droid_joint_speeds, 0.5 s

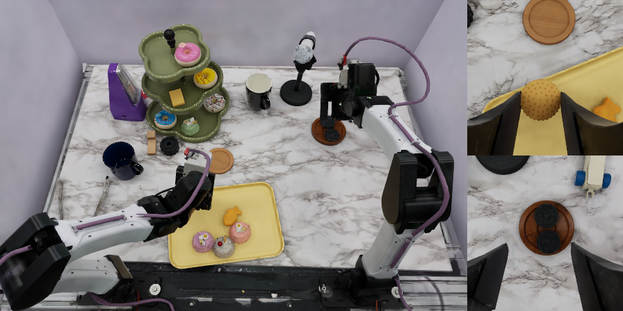R joints 3 103 80 -21 1 0, 477 -276 132, 71 4 -71, 5 -100 0, 74. L joints -51 71 30 2 -30 -23, 254 109 77, 80 -20 -56, -24 -97 0, 45. Camera -165 16 955, 51 0 -86, 1 -100 0

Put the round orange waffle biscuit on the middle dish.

[0.00, 0.00, 0.00, 0.00, 0.00, 0.00, 0.13, 0.22, 0.32, 0.37, 0.45, -0.34, 0.23, 1.00]
